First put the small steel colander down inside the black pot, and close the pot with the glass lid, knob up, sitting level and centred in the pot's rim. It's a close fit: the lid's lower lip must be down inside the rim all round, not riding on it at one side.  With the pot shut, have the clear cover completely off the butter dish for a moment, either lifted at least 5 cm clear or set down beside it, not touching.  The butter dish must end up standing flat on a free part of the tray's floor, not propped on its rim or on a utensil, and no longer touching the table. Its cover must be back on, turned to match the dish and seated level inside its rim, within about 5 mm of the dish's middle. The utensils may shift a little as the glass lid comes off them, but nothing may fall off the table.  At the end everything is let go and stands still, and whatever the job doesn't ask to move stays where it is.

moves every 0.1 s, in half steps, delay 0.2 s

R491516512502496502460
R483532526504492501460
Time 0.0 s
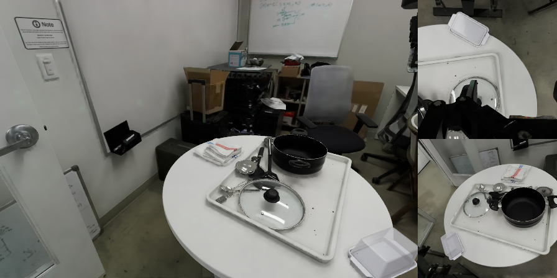C528 R598519346503598480432487428088e684430282

R467562553511486504460
R453588574515480503460
R443610593517474504464
R435622603519470504474
R432626608519468504483
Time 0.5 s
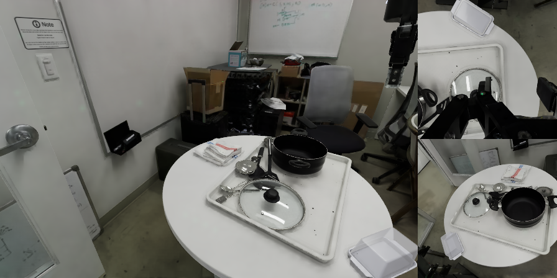C528 R592529354502599486437490423047e678430287

R429626611521468503492
R426622615522468505500
R424620618522468505500
R425618622522468505500
R424620624521468503500
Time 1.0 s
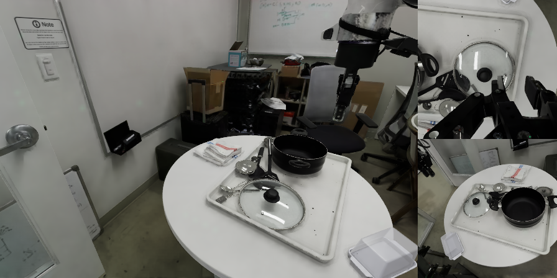C528 R581552371499600499452499412030e662435302

R424620624522468505500
R422622627522468505500
R422624627522466505500
R422624627522466505500
R420624627522468505500
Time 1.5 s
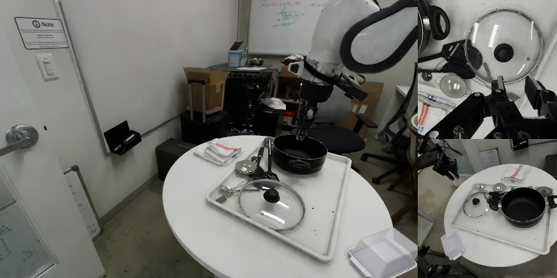C528 R569575390494599512469510406030e646446317

R419626629522468505500
R418626627524468507500
R416628628524468507500
R421636623522470507500
R424642618520472506500
